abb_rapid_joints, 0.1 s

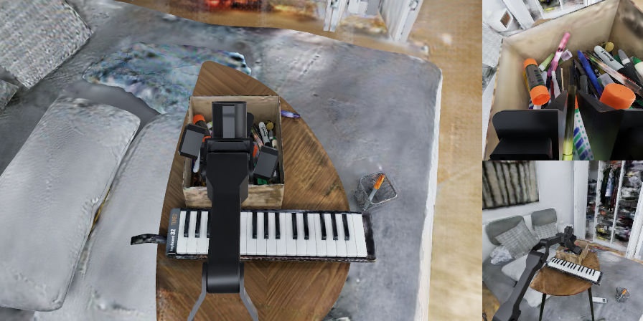R joints 7 147 132 -30 -2 17, 656 92 85, 69 13 -71, -6 -97 -23, 10. Camera 152 -6 802, 55 8 -83, 13 -99 -1
MoveAbsJ [7.4,147.1,131.9,-30.1,-2.2,16.9], vmax, fine, tool0;
g_MoveTo 10.3;

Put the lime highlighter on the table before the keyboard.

MoveAbsJ [7.4,146.8,133.5,-32.0,-2.1,16.9], vmax, fine, tool0;
g_MoveTo 0.0;
